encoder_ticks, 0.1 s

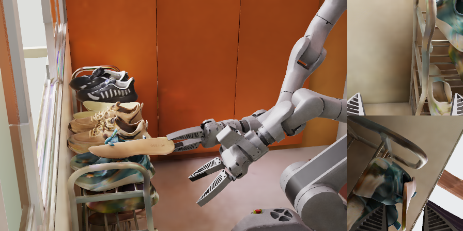R joints -38 2 -79 -41 -56 -48 -20, 571 65 105, 98 21 -2, -7 45 89, 50. L joints 67 1 0 -102 -1 55 -1, 518 231 32, 76 -1 -65, -1 -100 0, 119. Base. Camera 759 1387 792, -14 -90 -41, -99 15 0
1616,2069,1146,1576,1409,1504,1822,50,2811,2060,2047,886,2037,2677,2041,119,0,0,2048

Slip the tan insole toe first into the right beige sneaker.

1616,2069,1147,1577,1411,1504,1821,48,2811,2060,2047,886,2037,2677,2041,119,0,0,2048
